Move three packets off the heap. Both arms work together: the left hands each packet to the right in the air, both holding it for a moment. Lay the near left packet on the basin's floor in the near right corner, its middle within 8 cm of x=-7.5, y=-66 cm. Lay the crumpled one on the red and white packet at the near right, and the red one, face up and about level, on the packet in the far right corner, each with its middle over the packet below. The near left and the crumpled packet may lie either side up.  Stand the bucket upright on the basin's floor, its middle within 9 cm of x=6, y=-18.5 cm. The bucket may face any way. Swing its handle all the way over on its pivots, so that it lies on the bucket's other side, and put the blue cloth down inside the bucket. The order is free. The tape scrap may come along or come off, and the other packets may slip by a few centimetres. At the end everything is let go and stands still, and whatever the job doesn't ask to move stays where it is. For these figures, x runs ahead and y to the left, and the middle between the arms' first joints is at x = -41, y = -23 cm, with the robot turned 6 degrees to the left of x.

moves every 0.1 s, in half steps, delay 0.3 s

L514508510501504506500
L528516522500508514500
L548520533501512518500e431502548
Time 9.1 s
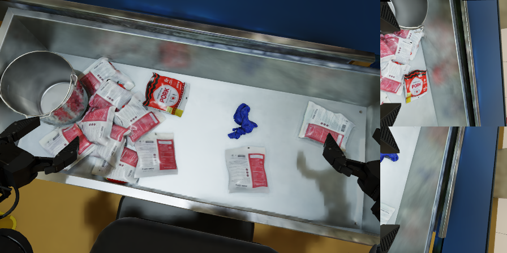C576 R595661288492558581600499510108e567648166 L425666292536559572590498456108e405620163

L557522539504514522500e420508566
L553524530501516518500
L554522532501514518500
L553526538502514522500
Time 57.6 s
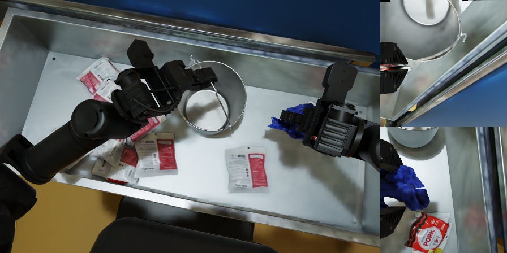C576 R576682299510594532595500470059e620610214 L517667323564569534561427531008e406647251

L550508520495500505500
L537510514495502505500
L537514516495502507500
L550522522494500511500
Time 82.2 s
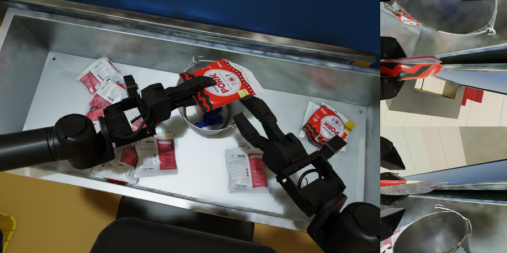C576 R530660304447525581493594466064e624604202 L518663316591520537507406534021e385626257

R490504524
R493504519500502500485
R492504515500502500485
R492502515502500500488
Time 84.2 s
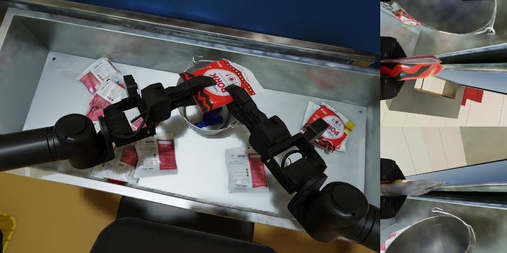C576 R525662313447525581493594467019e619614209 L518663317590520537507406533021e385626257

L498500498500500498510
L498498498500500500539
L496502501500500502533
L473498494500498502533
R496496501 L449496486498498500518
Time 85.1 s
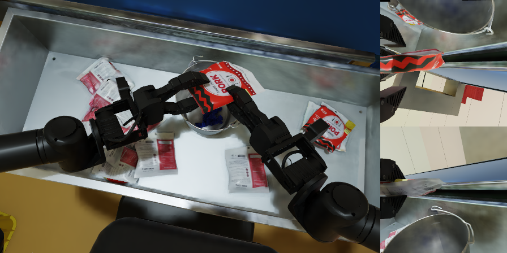C576 R526662312448525581493594467018e620612207 L510660313591519537506406533069e379620254

R538490459497498496490 L434508482499500506500
R545494466493494481490 L436516490497504519500
R541498475487488472490 L450520492497508529500
R543492489489486469490 L456514501499510533500
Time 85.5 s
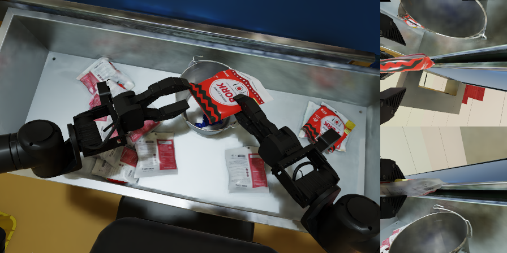C576 R532661304447527581495594466018e624604202 L499659309591520537508406533070e372610250

R548492494491486467490 L456518503499510533500
R550494494491486467490 L455518507501510532500
R550494494489488467490 L454522505499510533500
R552496494489488467490 L453522508499510533500
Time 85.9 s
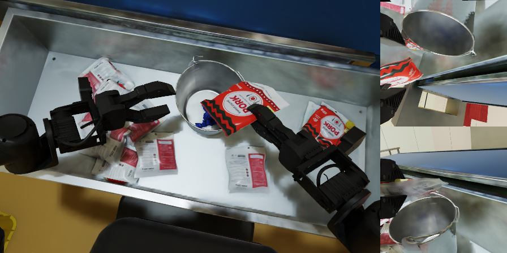C576 R540662300448544573516589457018e626594197 L491663307587538530528410534070e368601247

R550496496491486467490 L453522510501508532500
R552498496489486467490 L453522510501508532500
R552496498489488467490 L454522505499510533500
R552496498489488467490 L453522510499510533500
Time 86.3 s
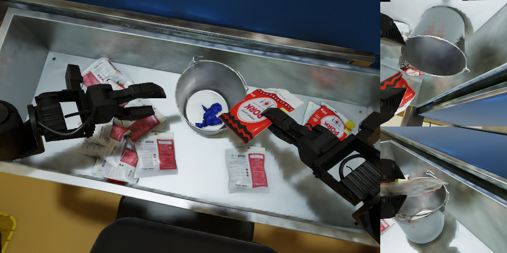C576 R549663296453563562540578451018e627586195 L482668307578558523551420531070e367595246

R550498496489486467490 L453522512499508533500
R550498496489486469490 L457524509501508532500
R548498496491488469490 L461524506501510532500
R548502496489488467490 L461526506499510531500
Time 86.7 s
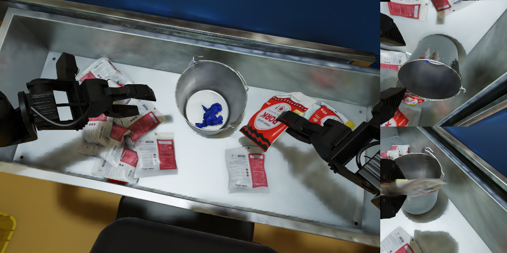C576 R560665293465579550562560449018e627583194 L473673308564575517571434526070e367594247

R543504493487486468490 L461526508499510531500
R542506495489486469490 L461528508499510533500
R542506495489486469490 L465528508499510533500
R539510492487486470490 L463534508499510531500e517542517
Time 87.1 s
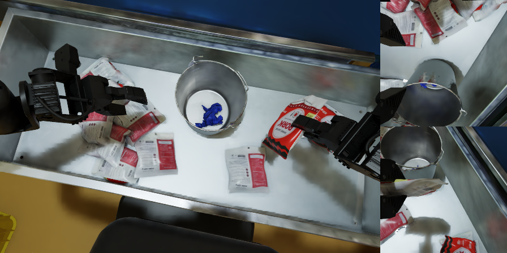C576 R571667290483591537580535452018e627586198 L464679308543590512587456519070e368597250

R539512494489488469490 L459542507499510531500e519544515
R545518489487488468490 L456552503497508531500
R548526482485488468490e492536524 L458554505497508531500
R549534478486490474490e494530511 L464552504499508529500
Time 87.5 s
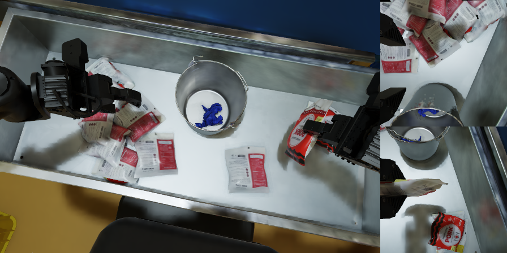C576 R579669288499596529589514457018e627590202 L457684309524597509596475512070e371603254

R550542472486494478490 L470548503498506525500
R552542471487496480490 L474542502497506521500
R546546470487494480490 L474542504497506521500
R545550468486494478490 L474544504498506523500
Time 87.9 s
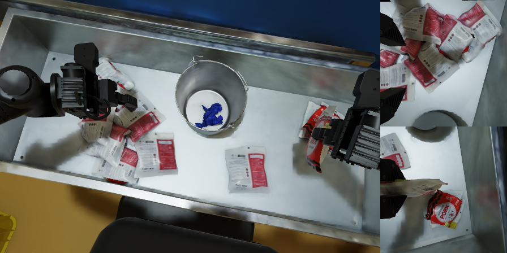C576 R591675283520596519593488465018e626596207 L449695310502600508600498505070e377611258

R541554465487494480490 L476544502498506523500
R541556465487494480490 L476544500497506521500
R541556465486496478490 L474544502497506521500
R539558463486496478490 L474544502498506523500
